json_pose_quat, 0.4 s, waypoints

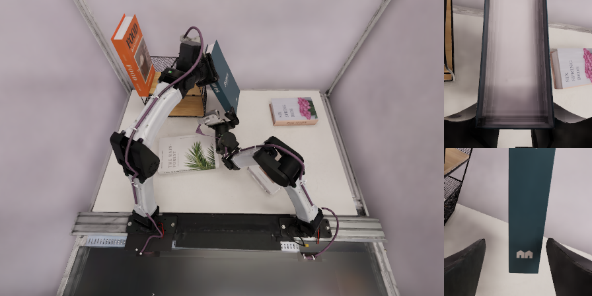R 450 22 172, 97 7 25, -6 -88 47, 69. L 510 70 305, 82 -30 -48, -7 -90 43, 35. Camera -122 16 845, 50 2 -87, 2 -100 -1
{"right": {"position": [0.450, 0.022, 0.172], "rotation": [0.172, 0.587, 0.177, 0.771], "gripper": 0.069}, "left": {"position": [0.510, 0.070, 0.305], "rotation": [0.213, 0.858, 0.071, 0.462], "gripper": 0.035}}

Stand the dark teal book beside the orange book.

{"right": {"position": [0.424, 0.020, 0.182], "rotation": [0.163, 0.584, 0.164, 0.778], "gripper": 0.070}, "left": {"position": [0.488, 0.099, 0.350], "rotation": [0.224, 0.844, 0.050, 0.484], "gripper": 0.025}}
